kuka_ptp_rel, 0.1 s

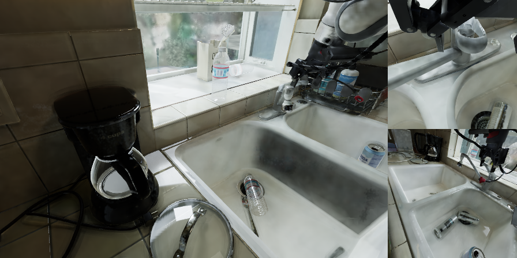R joints -8 1 -1 -115 -7 132 21, 617 -123 156, 24 -12 -96, -44 -90 0, 88. Camera 283 603 393, 70 -48 -53, -56 -83 0

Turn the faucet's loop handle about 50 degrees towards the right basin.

PTP_REL {A1 -0.58, A2 -0.11, A3 -0.28, A4 -0.22, A5 1.11, A6 0.35, A7 -4.12}
